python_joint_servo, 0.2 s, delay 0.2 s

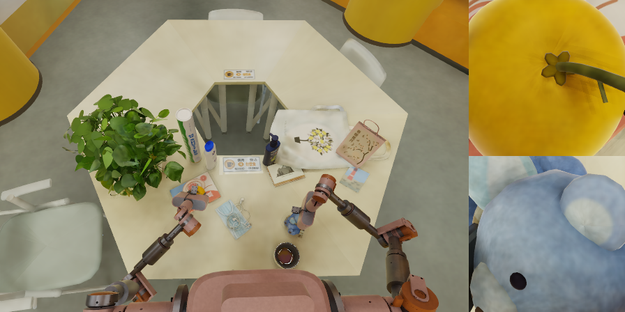R joints 144 -63 -139 -103 61 116 -10, 350 -260 83, 0 0 -100, 93 -37 0, 56. L joints -95 -84 138 -116 14 87 -37, 486 217 53, 56 -10 -83, -18 -98 0, 69. Camera 66 59 1258, 46 -2 -89, -3 -100 1
right.servo_j([2.518, -1.102, -2.425, -1.804, 1.066, 2.033, -0.181])
right.gripper.move(0.056)
left.servo_j([-1.650, -1.460, 2.415, -2.028, 0.237, 1.522, -0.643])
left.gripper.move(0.069)

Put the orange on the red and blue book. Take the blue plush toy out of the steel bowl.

right.gripper.move(0.078)
left.servo_j([-1.651, -1.462, 2.418, -2.033, 0.240, 1.529, -0.645])
left.gripper.move(0.078)
